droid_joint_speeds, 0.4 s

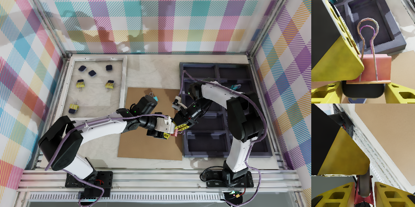R joints 22 107 71 -77 -58 -16, 195 -73 133, -51 71 -49, 12 -50 -86, 20. L joints -49 88 50 -10 29 49, 193 -43 123, 0 -76 -65, -94 22 -26, 45. Camera -167 10 960, 51 0 -86, 0 -100 -1

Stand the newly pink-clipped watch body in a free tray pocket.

[-0.01, 0.01, -0.01, 0.00, -0.02, -0.02, 0.90, 0.00, 0.00, 0.00, 0.00, 0.00, 0.00, 0.19]
